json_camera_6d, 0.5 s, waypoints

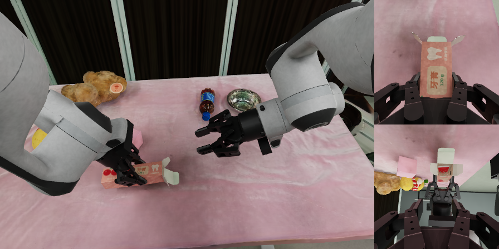R 40 43 691, -91 32 27, 7 75 -65, 46. L -129 136 748, 52 55 65, 7 73 -68, 43. Camera 725, 1 -67 -74
{"right": {"position": [0.040, 0.043, 0.691], "rotation": [0.415, 0.573, 0.706, 0.069, 0.754, -0.653], "gripper": 0.046}, "left": {"position": [-0.129, 0.136, 0.748], "rotation": [0.850, -0.399, -0.345, 0.069, 0.733, -0.677], "gripper": 0.043}}

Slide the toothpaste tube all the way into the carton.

{"right": {"position": [0.056, 0.041, 0.677], "rotation": [0.498, 0.555, 0.666, 0.076, 0.737, -0.671], "gripper": 0.085}, "left": {"position": [-0.174, 0.162, 0.786], "rotation": [0.910, -0.322, -0.263, 0.067, 0.737, -0.672], "gripper": 0.003}}
